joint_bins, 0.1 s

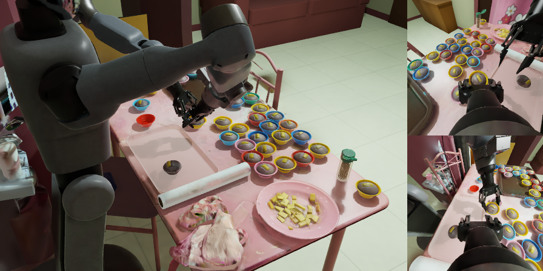R joints -126 -64 72 100 74 -3 -33, 399 46 130, -14 59 -80, 97 23 0, 56. L joints -24 -25 77 -114 -78 35 -2, 462 124 75, 36 -45 -82, -78 -62 -1, 73. Camera -92 -980 869, 38 73 -57, 89 -46 1

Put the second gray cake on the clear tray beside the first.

128 128 128 128 128 128 128 136 124 133 131 126 143 126 148 175
